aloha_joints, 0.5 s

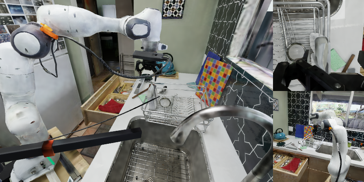R joints -6 13 -26 -83 7 95 -53, 551 -291 486, -1 3 -100, -33 94 3, 88. Camera -7 -683 796, 66 57 -49, 65 -76 0
[-0.113, 0.220, -0.451, -1.452, 0.129, 1.656, -0.919, 1.00]

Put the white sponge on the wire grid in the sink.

[-0.113, 0.236, -0.451, -1.426, 0.109, 1.665, -0.935, 1.00]
